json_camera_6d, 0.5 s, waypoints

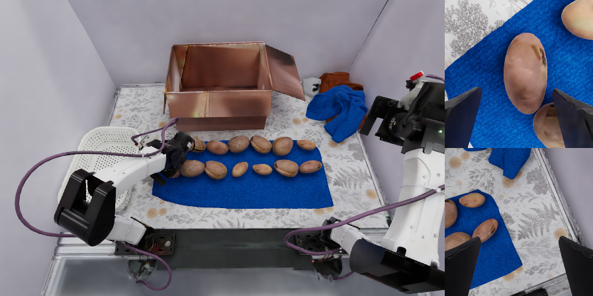R 445 -46 650, 30 -25 92, 92 32 -21, 84. L -205 83 882, -42 10 90, 59 -72 36, 80. Camera 852, -2 -51 -86
{"right": {"position": [0.445, -0.046, 0.650], "rotation": [0.246, -0.914, -0.324, 0.923, 0.323, -0.210], "gripper": 0.084}, "left": {"position": [-0.205, 0.083, 0.882], "rotation": [-0.687, -0.685, -0.244, 0.593, -0.721, 0.358], "gripper": 0.080}}

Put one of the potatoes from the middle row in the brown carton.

{"right": {"position": [0.445, -0.046, 0.650], "rotation": [0.247, -0.913, -0.325, 0.923, 0.324, -0.209], "gripper": 0.084}, "left": {"position": [-0.207, 0.083, 0.915], "rotation": [-0.703, -0.662, -0.261, 0.580, -0.746, 0.328], "gripper": 0.080}}
